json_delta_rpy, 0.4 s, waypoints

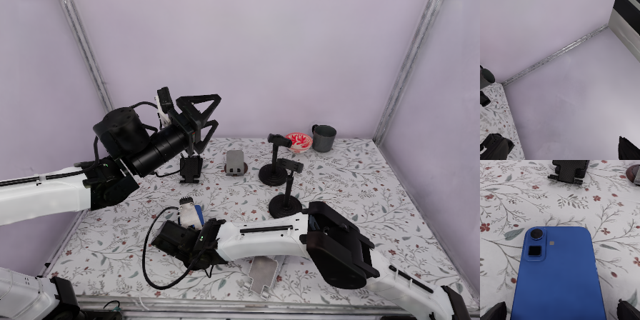R 248 159 49, 78 23 -58, 31 -95 4, 93. L 293 75 405, 67 -72 19, -44 -18 88, 93. Camera -174 4 668, 76 3 -64, 2 -100 -2

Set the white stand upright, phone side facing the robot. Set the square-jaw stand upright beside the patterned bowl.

{"right": {"position": {"x": -6.3, "y": -2.4, "z": 29.7}, "rotation": {"roll": 0.5, "pitch": -0.3, "yaw": -0.2}, "grip": 1.00}, "left": {"position": {"x": 0.0, "y": 0.0, "z": -0.2}}}
